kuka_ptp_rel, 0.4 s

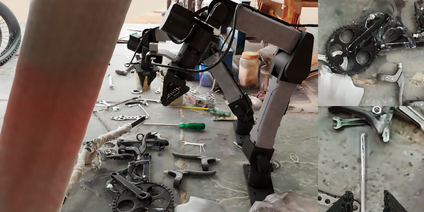R joints -25 128 121 -70 8 36, 430 -399 131, 14 -22 -96, -89 -46 -2, 29. L joints 12 77 99 -84 5 10, 275 218 314, 47 2 -88, 1 -100 -1, 94. Camera 206 1013 612, 10 -92 -38, -99 -11 0

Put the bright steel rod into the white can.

R: PTP_REL {A1 0.15, A2 0.34, A3 -2.74, A4 2.89, A5 -0.34, A6 0.03}
R: GRIP(29.9)
